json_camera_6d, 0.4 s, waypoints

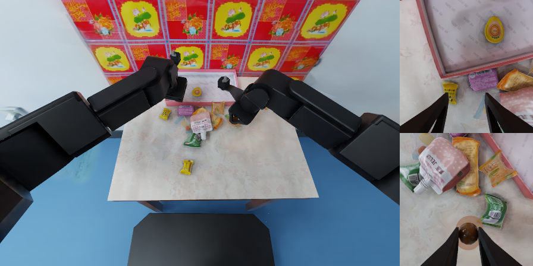R 111 -48 564, -26 35 90, 59 -68 44, 25. L -88 -124 608, 7 20 98, 97 21 -11, 47. Base. Camera 557, 2 -49 -87
{"right": {"position": [0.111, -0.048, 0.564], "rotation": [-0.761, -0.648, 0.027, 0.593, -0.678, 0.435], "gripper": 0.025}, "left": {"position": [-0.088, -0.124, 0.608], "rotation": [0.228, -0.958, 0.176, 0.971, 0.211, -0.112], "gripper": 0.047}, "base": [0.000, 0.000, 0.000]}

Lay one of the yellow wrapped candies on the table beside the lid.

{"right": {"position": [0.115, -0.114, 0.602], "rotation": [-0.411, -0.886, 0.215, 0.900, -0.358, 0.247], "gripper": 0.019}, "left": {"position": [-0.113, -0.100, 0.593], "rotation": [0.217, -0.961, 0.171, 0.973, 0.199, -0.115], "gripper": 0.048}, "base": [0.000, 0.000, 0.001]}
